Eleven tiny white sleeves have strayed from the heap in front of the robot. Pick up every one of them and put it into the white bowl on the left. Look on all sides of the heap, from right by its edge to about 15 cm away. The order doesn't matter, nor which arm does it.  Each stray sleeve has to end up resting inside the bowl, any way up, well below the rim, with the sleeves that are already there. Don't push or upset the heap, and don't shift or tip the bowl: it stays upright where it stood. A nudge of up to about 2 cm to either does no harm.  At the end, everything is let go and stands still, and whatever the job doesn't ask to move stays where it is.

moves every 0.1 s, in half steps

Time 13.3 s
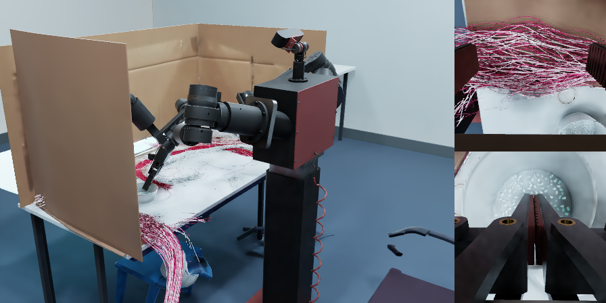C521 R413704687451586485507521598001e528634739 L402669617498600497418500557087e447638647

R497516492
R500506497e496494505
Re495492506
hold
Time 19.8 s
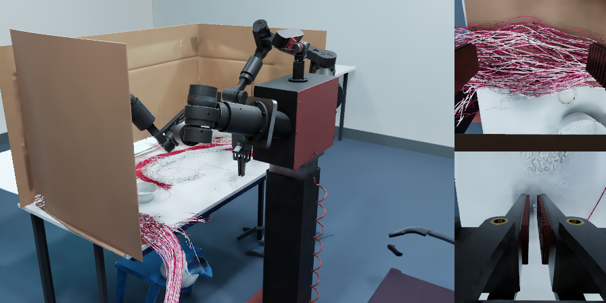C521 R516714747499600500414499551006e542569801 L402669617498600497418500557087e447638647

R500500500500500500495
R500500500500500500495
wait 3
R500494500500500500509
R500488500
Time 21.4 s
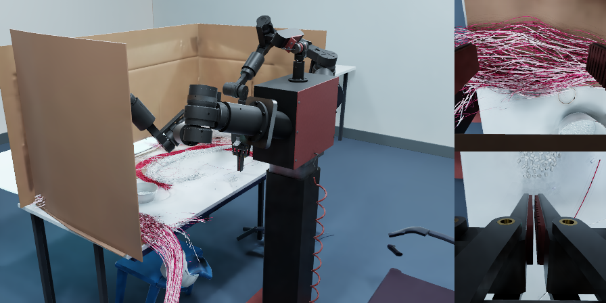C521 R513707746496600498415497553002e545565802 L402669617498600497418500557087e447638647

R436454462493504517500
R409452445491504519500
R393454437493504517500
R384466431493504517500
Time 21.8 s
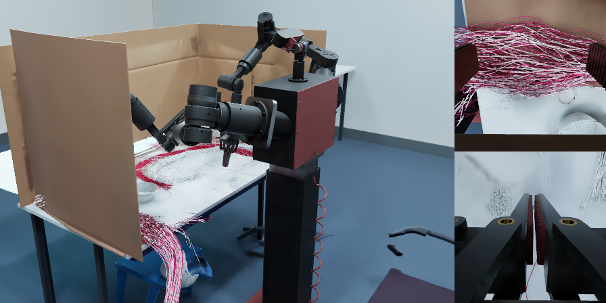C521 R494698735483598493418489556002e542562798 L402669617498600497418500557087e447638647

R381476428491504519500
R381486428491504519500
R381492428493506517500
R383496427493506517500
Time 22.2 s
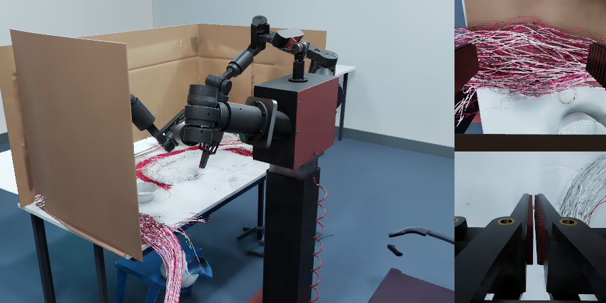C521 R468694720469594488422482560002e534566788 L402669617498600497418500557087e447638647

R382496425493504517500
R383496427493504517500
R383496427493504517500
R383496427492504516500
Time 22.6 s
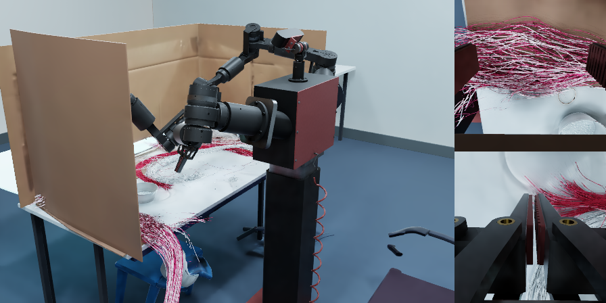C521 R443693705456589485427475564002e526574775 L402669617498600497418500557087e447638647

R383498427490504517500
R384510426491506519500
R387520426493506517500
R415544438495502511500
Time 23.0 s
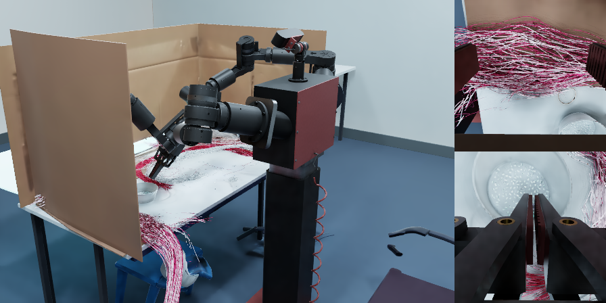C521 R419695690445581481433470568002e520586760 L402669617498600497418500557087e447638647

R442564451496502505500
R468554469
R486538481497502502500
R494518492
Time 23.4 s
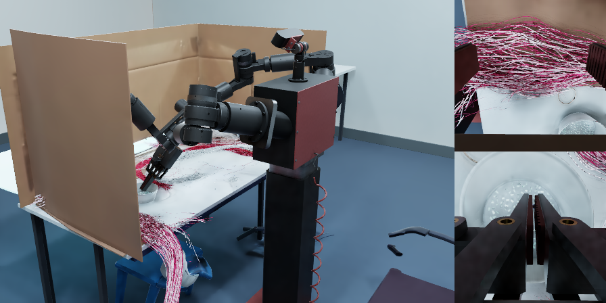C521 R412704684443580480434470569002e519597751 L402669617498600497418500557087e447638647

R499506498
R500502500
hold
hold
R500500500500500500520
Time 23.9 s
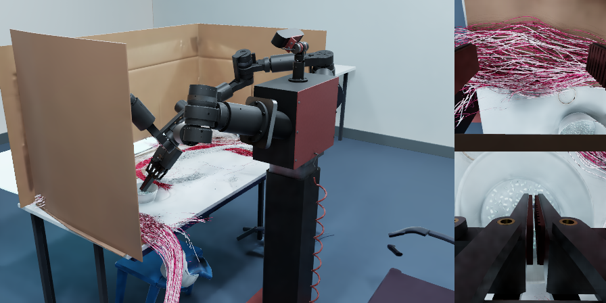C521 R412704684443580480434470569004e519598751 L402669617498600497418500557087e447638647

R500498500500500500520
R507486503500500500514
R512476506
R538454515502504496500
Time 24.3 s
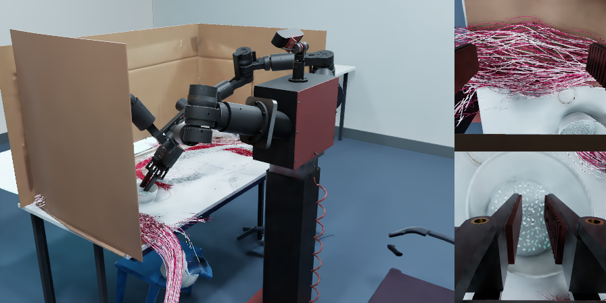C521 R415701684443580481435471570020e519594753 L402669617498600497418500557087e447638647

R561436523501510492500
R593452534500518480500
R619476542501528470500
R629492542501534464500
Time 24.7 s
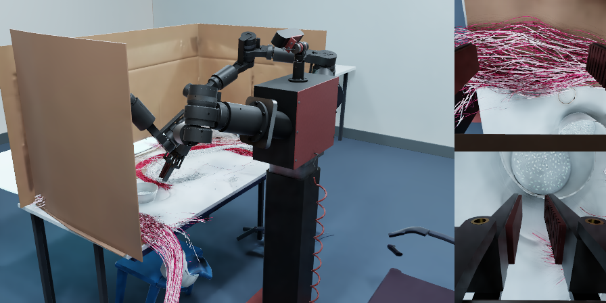C521 R436694692455589489445482581020e521580759 L402669617498600497418500557087e447638647

R629500542502538462500
R630506544501540460500
R631510541500540458500e505498524
R629522542499536461500e503510532
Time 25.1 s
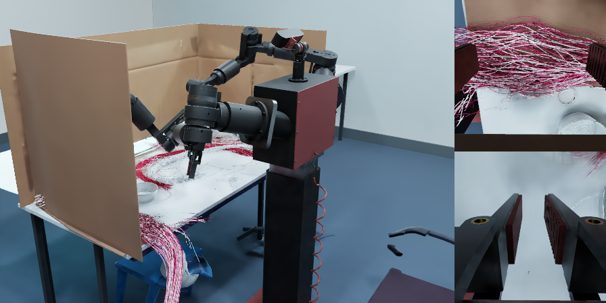C521 R460696700479598499465494594020e522576762 L402669617498600497418500557087e447638647

R625534540500534466500
R605548535500524476500
R584556528498514484500
R553546519499506491500
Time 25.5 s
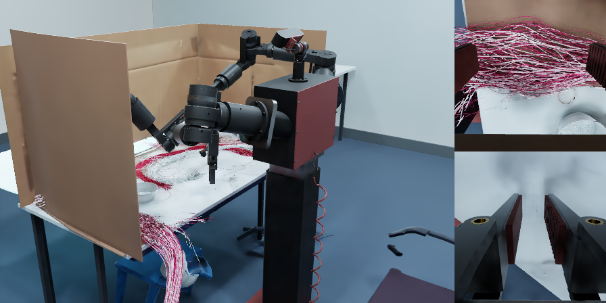C521 R483705707498600500484499599020e523579769 L402669617498600497418500557087e447638647

R527532510
R511516505
R504504502
hold
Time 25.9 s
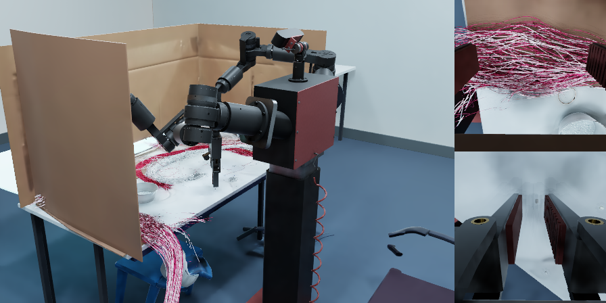C521 R486709708499600500484500599020e523581770 L402669617498600497418500557087e447638647

hold
R498506504500500500490
R496512508500500500490
R497518507502500499493
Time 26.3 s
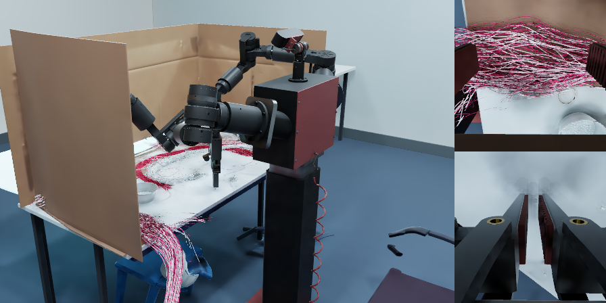C521 R486711709500600500484500599009e523582770 L402669617498600497418500557087e447638647

R500520503
R500516500
R500510500
R500508500
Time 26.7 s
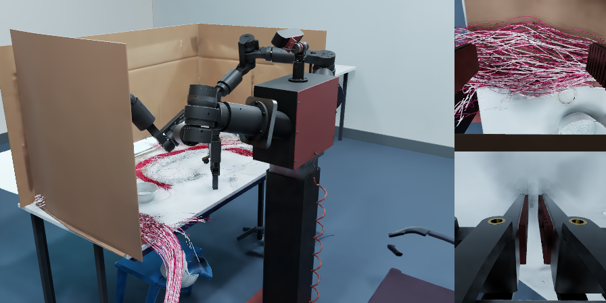C521 R486714710500600500484500599009e522584770 L402669617498600497418500557087e447638647

R500506500
hold
hold
hold
hold
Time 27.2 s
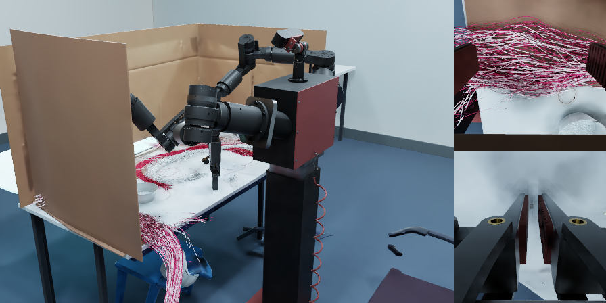C521 R486714710500600500484500599009e522584770 L402669617498600497418500557087e447638647

R500500500500500500495
R500500500500500500495
R500500500500500500495
hold
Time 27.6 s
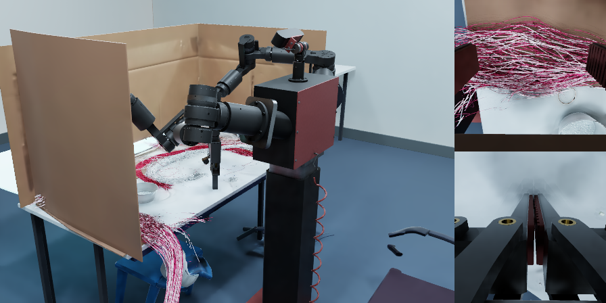C521 R486714711500600501484499599001e522584770 L402669617498600497418500557087e447638647

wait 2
R500494497498500501509
R500488497
R499478498
R499468498
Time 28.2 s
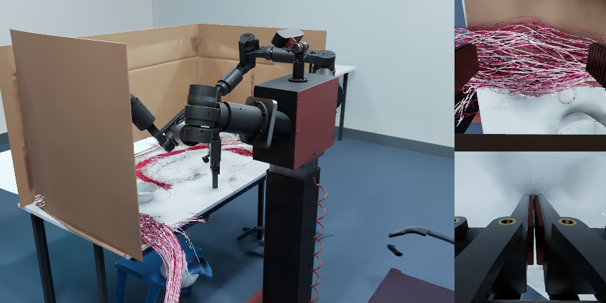C521 R486713709499600500484500599001e522583770 L402669617498600497418500557087e447638647

R497478500
R498494501
hold
hold
R490490497497500507500
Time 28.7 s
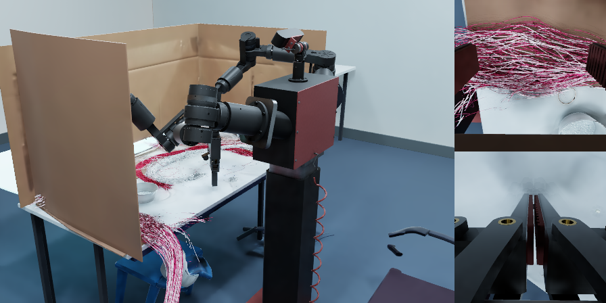C521 R485710709498600499484500599001e523581771 L402669617498600497418500557087e447638647

R480480492496500515500
R455466486494498519500
R430452479494498522500
R402450470493500525500
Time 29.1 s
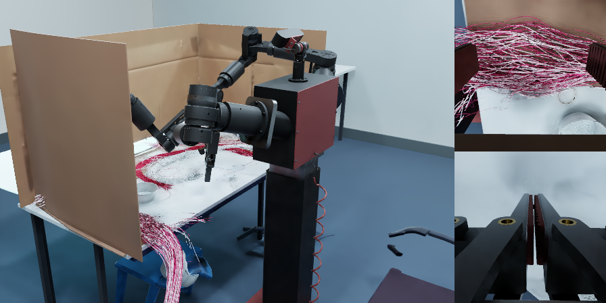C521 R475702706485599495484502599001e524576772 L402669617498600497418500557087e447638647

R383450461492500526500
R372462459492500526500
R371472458490500524500
R371482458492500523500
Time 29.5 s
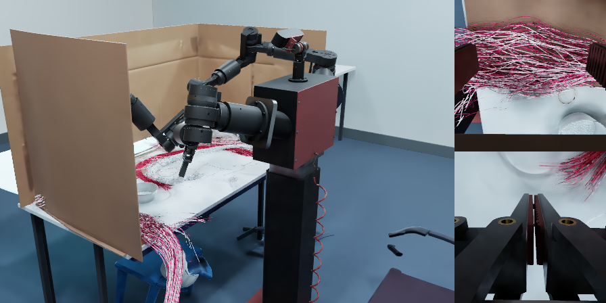C521 R451694698468594490483505598001e523577768 L402669617498600497418500557087e447638647

R371490458492500523500
R374502455490500524500
R374512458490502524500
R402540470492502520500
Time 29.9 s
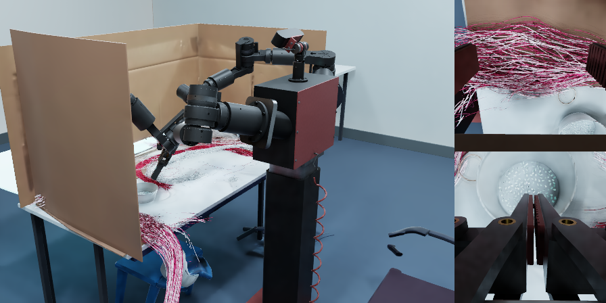C521 R423694690452586484481508598001e520586758 L402669617498600497418500557087e447638647

R430564479495502516500
R463556490497500510500
R485542493496500505500
R495520496
